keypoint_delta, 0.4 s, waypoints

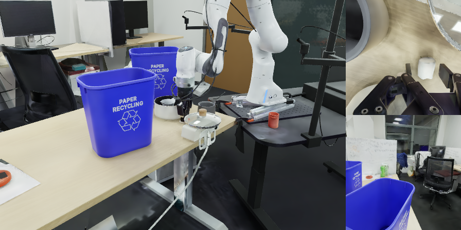R 56 564 1274, 0 100 0, -43 0 -90, 50. Camera 593, 0 40 92, 100 1 0

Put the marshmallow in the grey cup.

R496508497483499464517499536
